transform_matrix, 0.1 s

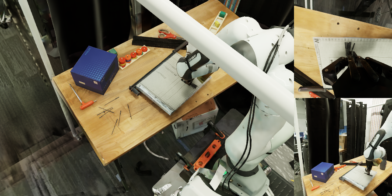R 437 -167 63, 0 -1 -100, -6 100 -1, 3. Camera -41 552 1234, 40 -36 -84, -67 -74 -1
matrix: -0.998 -0.056 0.001 0.437 -0.056 0.998 -0.009 -0.167 -0.001 -0.009 -1.000 0.063; gripper: 0.003

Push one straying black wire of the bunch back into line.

matrix: -0.998 -0.060 0.001 0.436 -0.060 0.998 0.000 -0.170 -0.001 0.000 -1.000 0.062; gripper: 0.000
